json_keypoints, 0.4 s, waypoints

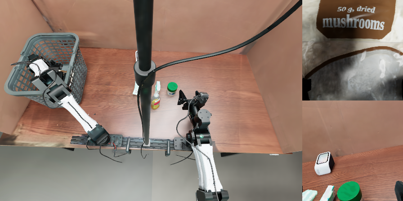R 244 -213 209, 99 17 0, 16 -94 -29, 99. L 384 616 65, 29 9 -95, 4 -100 -9, 84. Camera -159 -11 880, 45 0 -89, 4 -100 2
{"right": {"points": [125.4, -233.5, 209.3, 234.1, -157.1, 226.5, 253.3, -269.3, 191.5]}, "left": {"points": [349.0, 604.9, 178.9, 385.6, 564.7, 60.0, 381.6, 667.8, 69.0]}}

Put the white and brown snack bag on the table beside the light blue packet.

{"right": {"points": [125.4, -233.4, 209.6, 234.0, -156.9, 227.1, 253.3, -269.3, 192.0]}, "left": {"points": [350.6, 605.5, 177.6, 383.7, 571.8, 57.5, 379.9, 666.3, 67.5]}}
